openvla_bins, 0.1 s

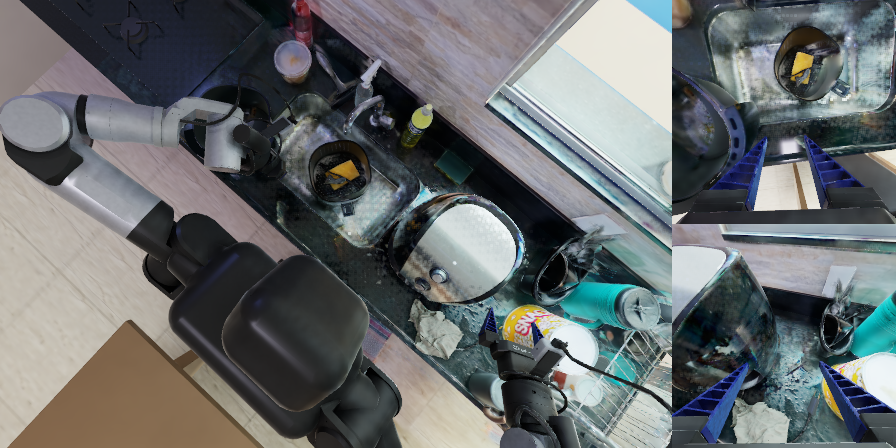R 418 224 740, 25 -71 66, 94 33 0, 103. L -161 -165 872, 22 -3 97, 70 70 -14, 56. Camera 1153, 1 -12 -99

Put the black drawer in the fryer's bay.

128 128 128 128 128 128 255 112 125 122 123 124 107 149
